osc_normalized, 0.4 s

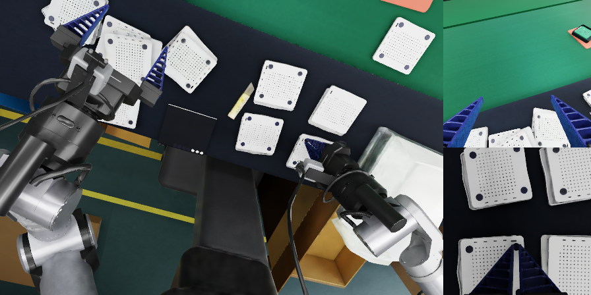R 265 -128 28, 1 44 -90, 100 -2 1, 10. L 432 313 229, 76 -24 -60, -29 -96 0, 103. Camera 543 210 751, -45 -16 -88, 33 -95 1

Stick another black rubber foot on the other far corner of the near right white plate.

[0.003, -0.001, -0.007, 0.000, 0.000, 0.000, 1.00, 0.000, 0.000, 0.000, 0.000, 0.000, 0.000, -1.00]
